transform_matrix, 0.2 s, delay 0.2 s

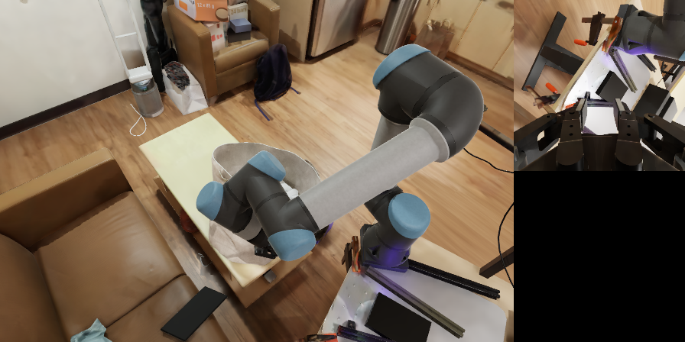R 313 176 272, -69 -2 -72, -69 -30 66, 32. Camera 347 519 1032, 11 -61 -79, -98 -18 0
matrix: 0.234 -0.685 -0.690 0.313 -0.953 -0.303 -0.022 0.176 -0.194 0.662 -0.724 0.272; gripper: 0.032

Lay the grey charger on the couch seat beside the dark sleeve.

matrix: 0.156 -0.711 -0.686 0.376 -0.966 -0.256 0.045 0.233 -0.207 0.655 -0.726 0.141
